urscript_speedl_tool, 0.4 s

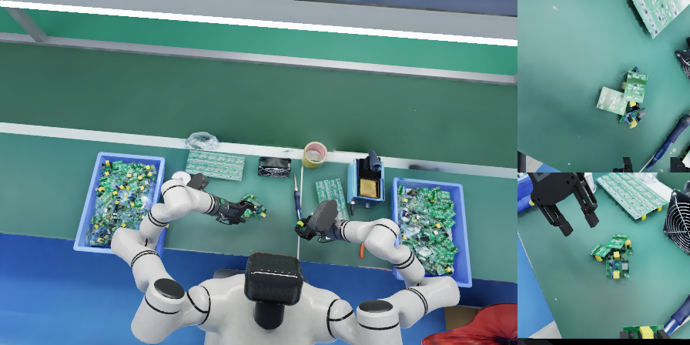R 159 1055 155, -49 85 19, 56 14 81, 37. L -27 1029 190, 52 85 2, 65 -41 63, 47. Camera 1166, 1 95 31, 100 -1 0

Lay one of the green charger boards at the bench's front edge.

speedl(in_tool([-0.167, -0.075, 0.047, 0.01, -1.08, -1.06]), a=5) # right
rq_move(255) # right
speedl(in_tool([0.012, -0.010, 0.072, 0.44, 0.66, 0.45]), a=5) # left
rq_move(57) # left
